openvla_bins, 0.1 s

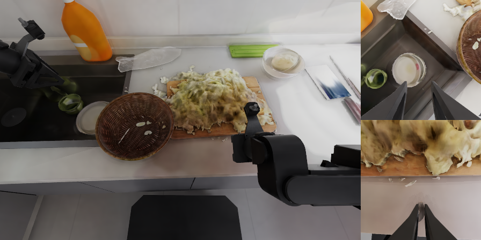R 170 72 462, -5 9 99, 100 -5 6, 8. L -346 -119 446, 35 12 93, 70 62 -35, 35. Base. Camera 488, 0 -50 -87

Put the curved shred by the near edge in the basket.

129 128 128 128 129 128 9 128 128 128 128 128 128 93 128 128 128
